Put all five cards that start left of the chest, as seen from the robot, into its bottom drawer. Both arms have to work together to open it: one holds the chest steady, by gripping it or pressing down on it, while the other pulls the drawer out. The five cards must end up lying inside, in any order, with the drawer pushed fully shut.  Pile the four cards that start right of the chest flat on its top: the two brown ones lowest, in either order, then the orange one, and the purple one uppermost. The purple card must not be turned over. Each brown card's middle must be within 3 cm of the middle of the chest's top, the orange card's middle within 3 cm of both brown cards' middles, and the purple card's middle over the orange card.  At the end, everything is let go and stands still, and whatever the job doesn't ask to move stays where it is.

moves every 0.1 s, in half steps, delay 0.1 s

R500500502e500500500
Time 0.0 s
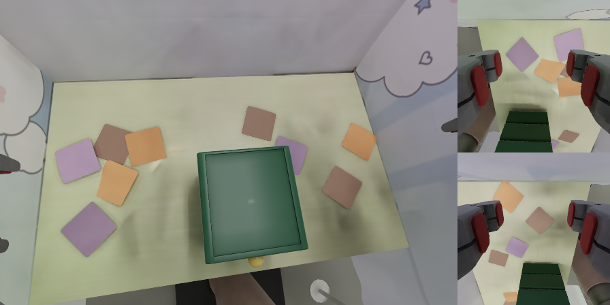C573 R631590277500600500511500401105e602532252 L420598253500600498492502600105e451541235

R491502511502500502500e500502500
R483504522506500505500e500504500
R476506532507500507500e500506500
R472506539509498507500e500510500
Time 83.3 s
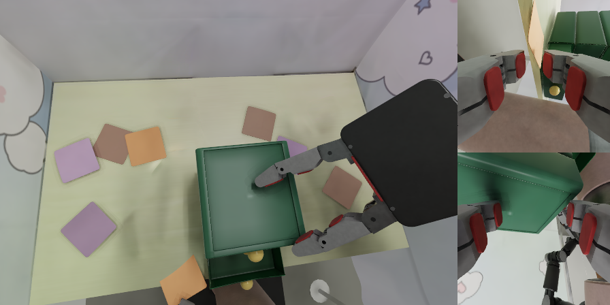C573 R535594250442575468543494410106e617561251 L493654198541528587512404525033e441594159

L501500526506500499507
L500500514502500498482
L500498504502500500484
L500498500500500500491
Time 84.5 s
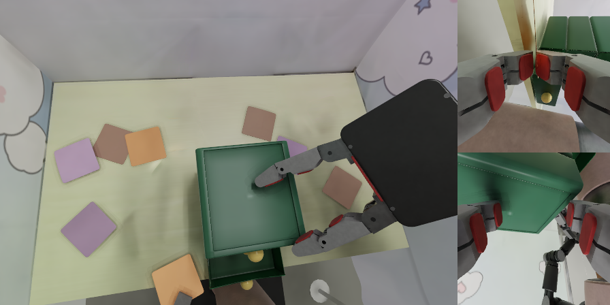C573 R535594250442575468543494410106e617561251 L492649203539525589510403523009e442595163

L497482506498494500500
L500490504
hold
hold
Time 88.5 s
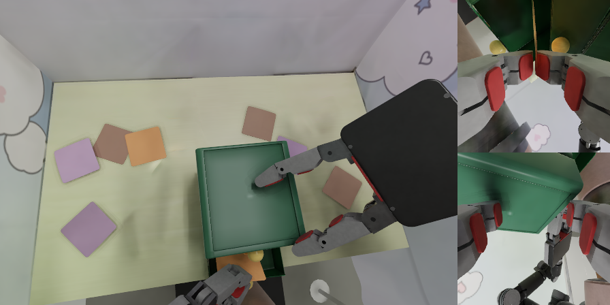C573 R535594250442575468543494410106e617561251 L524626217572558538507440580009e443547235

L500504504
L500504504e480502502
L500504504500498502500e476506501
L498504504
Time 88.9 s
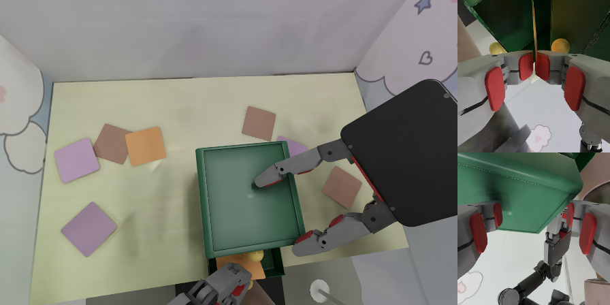C573 R535594250442575468543494410106e617561251 L524627218571559538508440579009e441547235

L500504502
L500506502498500502500
L500504502e480498502
L500504504e476504501
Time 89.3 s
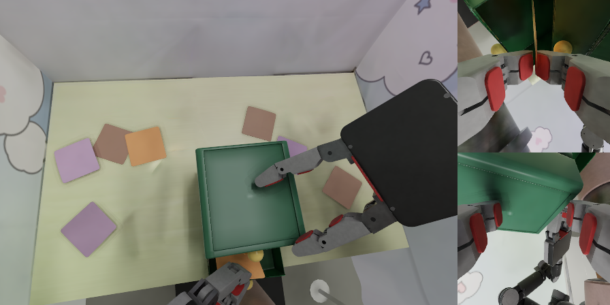C573 R535594250442575468543494410106e617561251 L524628218570560537508441580009e440547235

L500504504
L500504504500500502500
L500504504
L500504504e480506500
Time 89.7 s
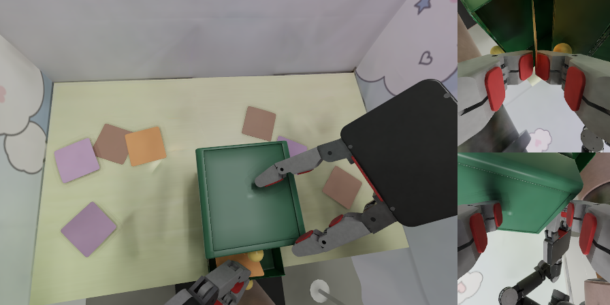C573 R535594250442575468543494410106e617561251 L524629219570561537508441580009e437547236

L500504502e474508499
L498506504500500502500
L500506504
hold
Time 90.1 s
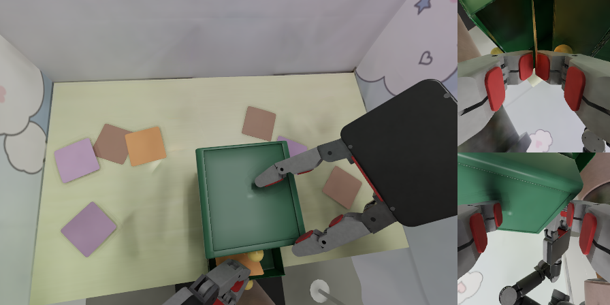C573 R535594250442575468543494410106e617561251 L524630219570562537509441580009e434548236

L500502502500500502500e482508498
L498504502e478510498
L498504502
R500500500 L500504502500500502500
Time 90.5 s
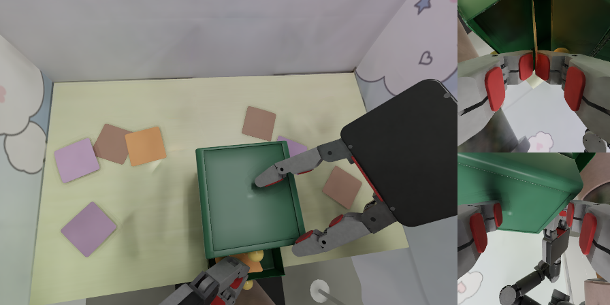C573 R535594250442575468543494410106e617561251 L523630220569562537510441580009e432548235

L500504504
L500504504502502502500
L500504504e484508496
L500504502502500502500e480512496
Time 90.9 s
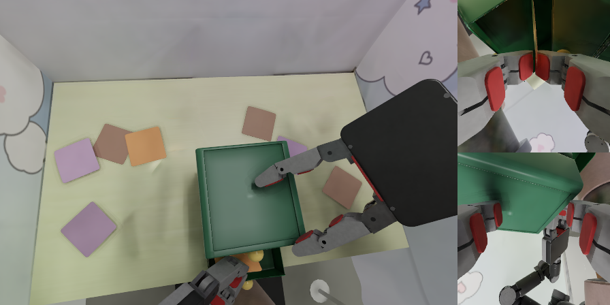C573 R535594250442575468543494410106e617561251 L523631221568563537512441580009e431548236

L498506504
L500506502500502502500
L500504504
L500504504e486506496
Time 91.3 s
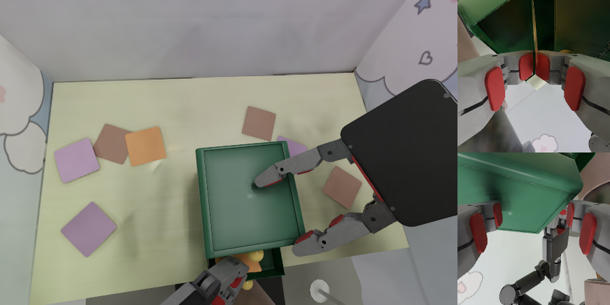C573 R535594250442575468543494410106e617561251 L523632220568564536514441579009e429549235

L500504502502500502500e487512495
L498504502
L500500500500500500500
L500500500500500500500
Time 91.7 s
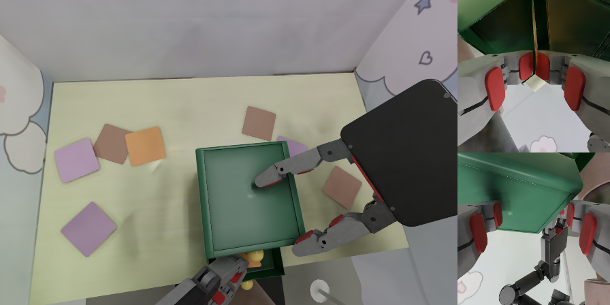C573 R535594250442575468543494410106e617561251 L523632222567564538513440579009e429548235

L498504500
hold
hold
hold
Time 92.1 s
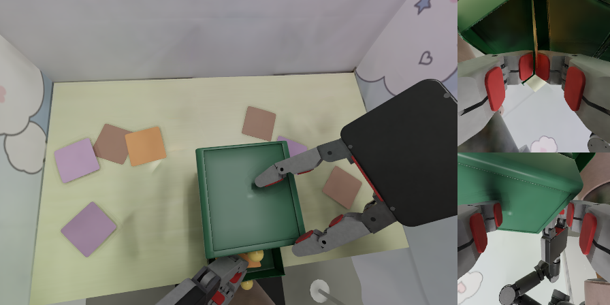C573 R535594250442575468543494410106e617561251 L523632222567564538513440579009e429548235

Le526486505
Le551472510
Le559468508
Le566466505
hold
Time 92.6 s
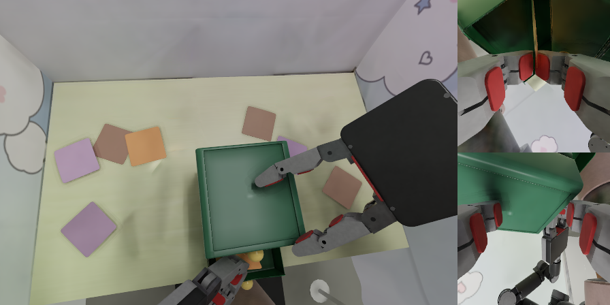C573 R535594250442575468543494410106e617561251 L523632221567564537514440579009e436544237

hold
L496502504
hold
hold
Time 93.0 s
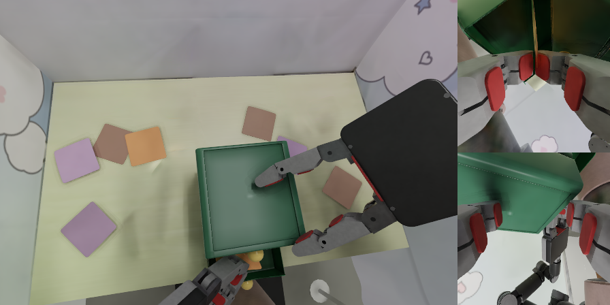C573 R535594250442575468543494410106e617561251 L523632221567564537514440579009e440543237

hold
hold
hold
hold
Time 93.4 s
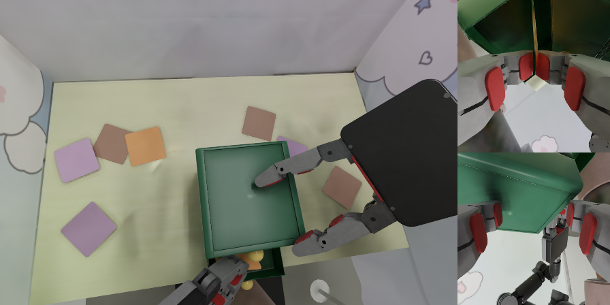C573 R535594250442575468543494410106e617561251 L523632221567564537514440579009e441542237

hold
hold
L501512506507504509500
L501524512514510518500
L501516508513504511500e511524493
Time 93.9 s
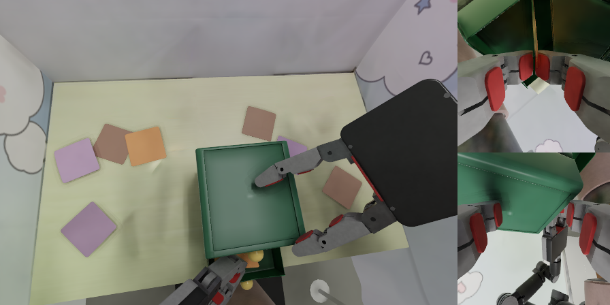C573 R535594250442575468543494410106e617561251 L523635222565566538519438576009e443542236

L502508504511496505500e505554487
L500506498504496502500
L501502494
hold
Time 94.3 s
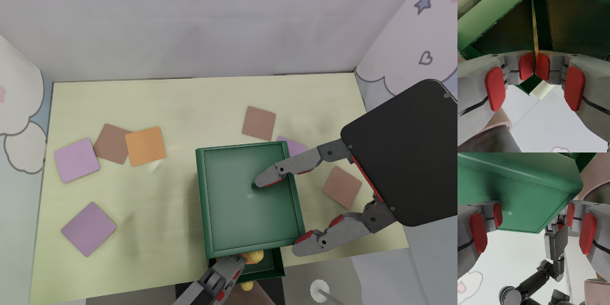C573 R535594250442575468543494410106e617561251 L523636223561566543521434572009e446548235

hold
L500500500500500500516
L502500500500500500516
L500502500
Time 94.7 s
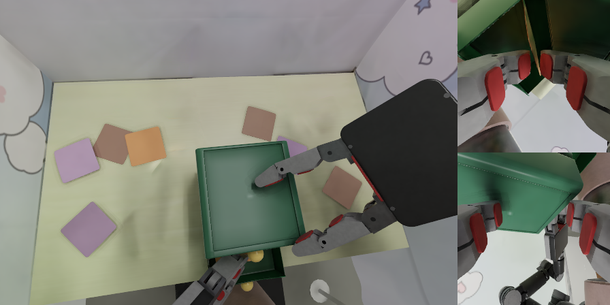C573 R535594250442575468543494410106e617561251 L523636224561566543521434572021e446548235

hold
L492492495502500498500e476518497
L485482488e470526495
L476478481501500494505
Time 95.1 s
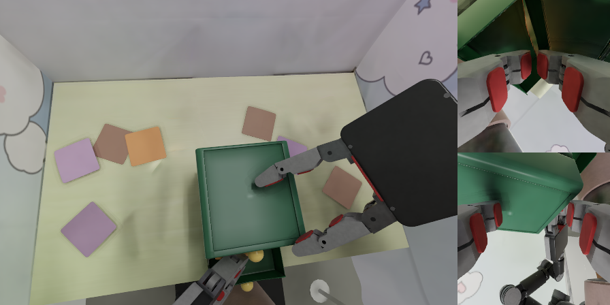C573 R535594250442575468543494410106e617561251 L522634223562565544520433571021e444550234

L472474481503502492500
L474478483503502494500
L480482484503500494500
L489492491
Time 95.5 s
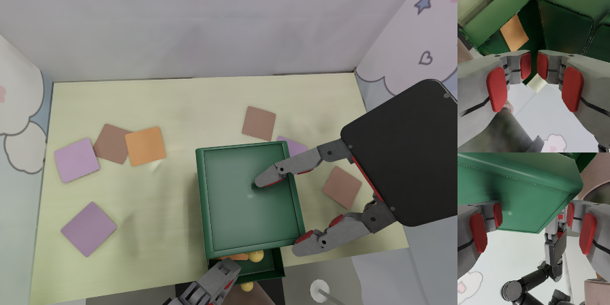C573 R535594250442575468543494410106e617561251 L517629220566561545517430569021e440555233

L497502494
hold
hold
hold
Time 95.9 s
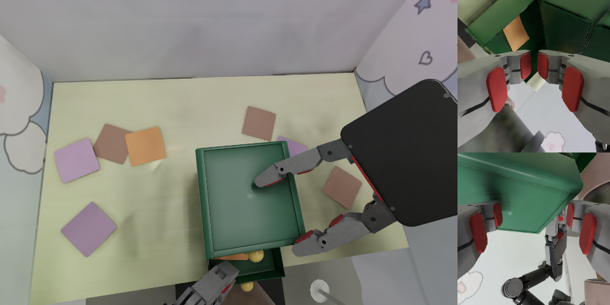C573 R535594250442575468543494410106e617561251 L516628219566560545517430570020e440557231

hold
hold
hold
hold
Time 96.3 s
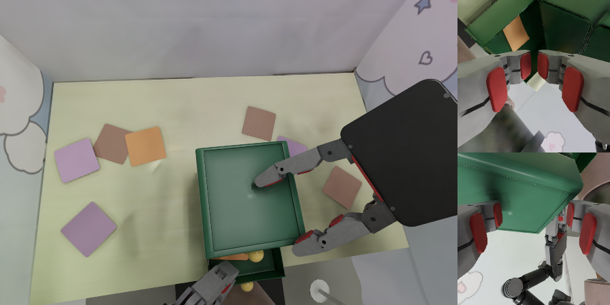C573 R535594250442575468543494410106e617561251 L516628219566560545517430569020e440557231

hold
hold
hold
hold
